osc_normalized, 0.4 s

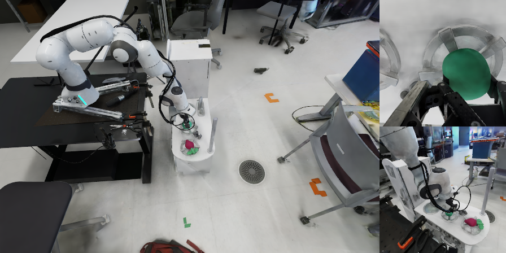R 623 -32 50, 17 1 -99, -9 100 0, 49. Camera 621 -861 1137, 1 60 -80, 100 -3 -1

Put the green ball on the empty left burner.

[-0.003, 0.000, 0.003, -0.001, -0.005, 0.000, -0.66]
